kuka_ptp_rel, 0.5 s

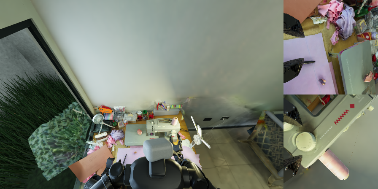R joints 38 -44 16 -133 18 14 -36, 388 -236 228, 100 4 0, 3 -71 71, 69. L joints 96 44 27 -136 39 -4 8, 167 349 101, 70 -16 -69, -22 -97 -1, 50. Camera -86 61 1338, 68 4 -73, 4 -100 -2

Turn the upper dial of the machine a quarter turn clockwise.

R: PTP_REL {A1 -2.90, A2 0.71, A3 0.50, A4 0.77, A5 -0.53, A6 0.98, A7 1.54}
R: GRIP(69.3)
L: GRIP(50.4)
